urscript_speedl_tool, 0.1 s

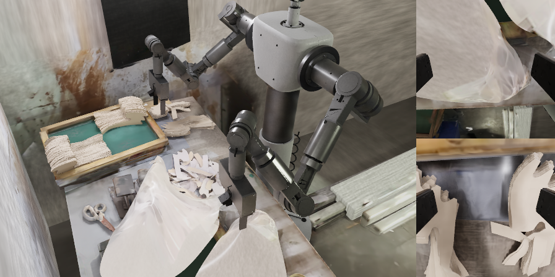R -245 1023 1624, -4 100 -3, -44 1 90, 94. L 88 918 822, 3 100 5, -37 -4 93, 94. Camera 1126, 0 60 80, 100 0 0

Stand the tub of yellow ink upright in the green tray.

speedl(in_tool([0.000, 0.000, 0.000, 0.00, 0.00, 0.00]), a=5) # right
rq_move(0) # right
speedl(in_tool([-0.100, -0.099, 0.033, -0.34, -0.16, 0.50]), a=5) # left
rq_move(1) # left
